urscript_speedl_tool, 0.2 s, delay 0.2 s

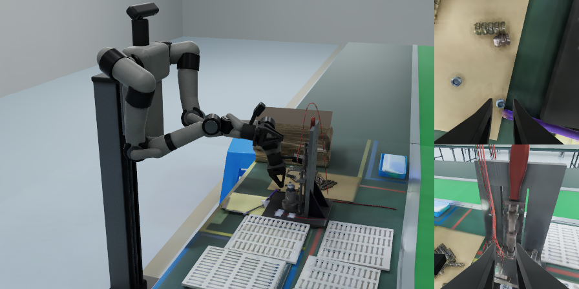R 218 587 1675, 98 17 -10, -10 0 -99, 19. L 251 835 1834, 26 96 -5, -17 -1 -99, 19. Base. Camera 868, 0 34 94, 100 0 0

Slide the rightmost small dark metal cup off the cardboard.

speedl(in_tool([-0.146, -0.001, 0.030, -0.02, -0.29, -0.02]), a=5) # right
rq_move(197) # right
speedl(in_tool([0.004, -0.008, 0.011, -0.02, 0.03, 0.00]), a=5) # left
rq_move(199) # left
set_base([0.000, 0.000, 0.00])
